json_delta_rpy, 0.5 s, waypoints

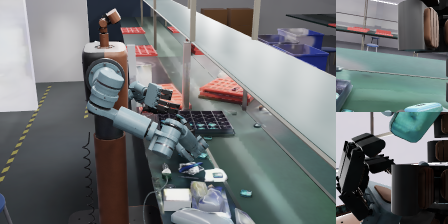R 344 -43 178, 3 22 98, 46 -87 18, 33, tips -67 -74 106, -80 -123 116, -53 -125 110, -14 -82 62, 5 -92 54. L 310 -23 227, 87 27 -40, 42 -83 36, 58, tips -73 73 109, -83 141 115, -59 152 113, -12 83 61, 8 92 54. Camera 40 -1768 853, 13 93 -34, 99 -14 0

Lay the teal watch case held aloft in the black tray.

{"right": {"position": {"x": 0.0, "y": -0.1, "z": 0.0}, "grip": 0.22, "thumb": {"thumb_x": -0.4, "thumb_y": 0.4, "thumb_z": 0.5}, "index": {"index_x": -0.2, "index_y": -0.3, "index_z": 0.1}, "middle": {"middle_x": 0.3, "middle_y": 0.6, "middle_z": -0.2}, "ring": {"ring_x": 0.0, "ring_y": 0.1, "ring_z": -0.3}, "little": {"little_x": 0.0, "little_y": 0.0, "little_z": 0.1}}, "left": {"position": {"x": -26.5, "y": -28.0, "z": -16.6}, "rotation": {"roll": 12.1, "pitch": -3.8, "yaw": -13.1}, "grip": 0.41, "thumb": {"thumb_x": 0.2, "thumb_y": 0.0, "thumb_z": 0.0}, "index": {"index_x": 0.2, "index_y": -0.3, "index_z": 0.0}, "middle": {"middle_x": 0.3, "middle_y": -0.7, "middle_z": 0.0}, "ring": {"ring_x": 0.0, "ring_y": -0.1, "ring_z": -0.3}, "little": {"little_x": 0.0, "little_y": -0.1, "little_z": -0.1}}}
